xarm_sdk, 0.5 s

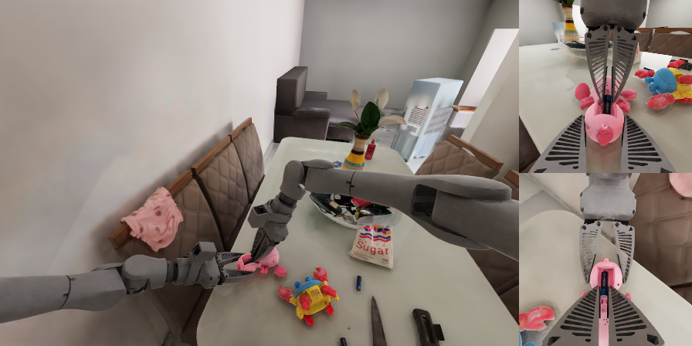R 513 28 73, -13 38 -92, 91 42 5, 12. L 503 63 38, 38 -82 -43, -91 -42 0, 66. Base. Camera 52 23 691, 85 -1 -52, 0 -100 1
right.set_servo_cartesian([512.5, 28.2, 73.2, 177.1, -23.3, 116.1])
right.set_gripper_position(88)
left.set_servo_cartesian([503.0, 62.5, 38.1, -179.8, -64.3, -65.1])
left.set_gripper_position(464)
base.move(0.0, 0.0, 0.0)

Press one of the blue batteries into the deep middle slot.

right.set_servo_cartesian([513.7, 32.8, 70.5, 176.8, -23.1, 116.3])
right.set_gripper_position(0)
left.set_servo_cartesian([503.1, 62.5, 38.2, -179.9, -64.3, -65.0])
left.set_gripper_position(186)
base.move(-0.1, 0.0, 0.0)
